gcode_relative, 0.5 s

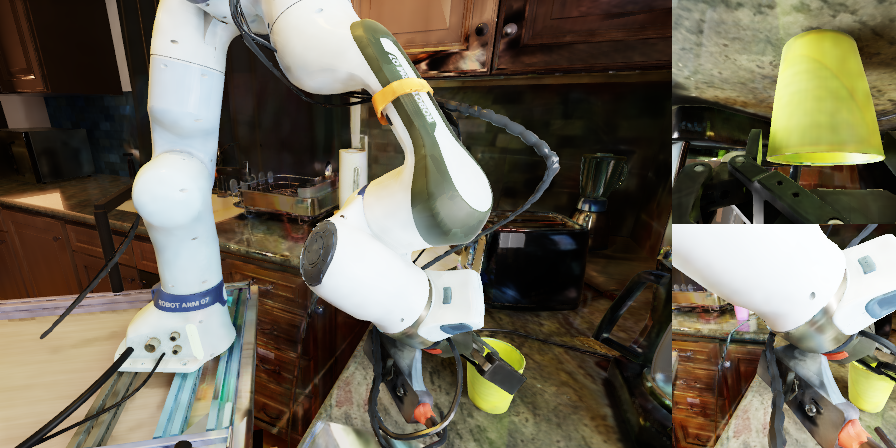R 476 -266 71, 78 10 -62, -13 99 -1, 88. Camera 173 -624 422, 16 93 -32, 99 -17 0

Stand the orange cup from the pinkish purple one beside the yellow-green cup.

G91 G1 X-9.2 Y7.1 Z46.0 A-0.2 B0.2 C1.0 S87.8
